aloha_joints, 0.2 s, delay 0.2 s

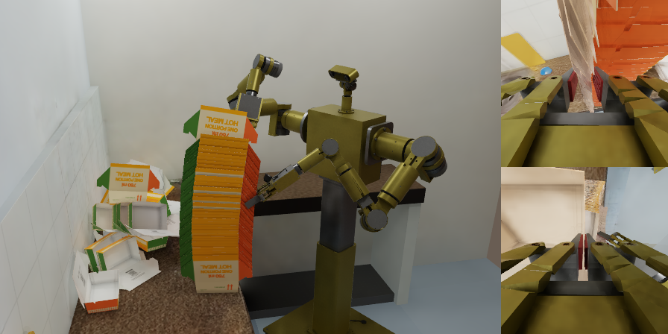R joints 7 101 -145 72 58 -102 16, 549 -53 546, 49 27 -83, -76 59 -26, 2. L joints -134 -96 141 -112 -7 92 -20, 610 73 381, 71 -44 -56, -61 -77 -17, 23. Torso joints 322. Base. Head -15 30. Camera 1586 1218 1065, -61 -71 -34, -76 65 0
[-2.336, -1.681, 2.469, -1.956, -0.114, 1.609, -0.351, 0.28, 0.114, 1.757, -2.527, 1.258, 1.010, -1.773, 0.273, 0.02, 0.322, 0.000, 0.000, 0.000, -0.266, 0.524]

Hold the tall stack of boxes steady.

[-2.336, -1.681, 2.469, -1.956, -0.115, 1.609, -0.351, 0.24, 0.145, 1.850, -2.633, 1.130, 0.966, -1.660, 0.326, 0.01, 0.322, 0.000, 0.000, 0.000, -0.265, 0.524]
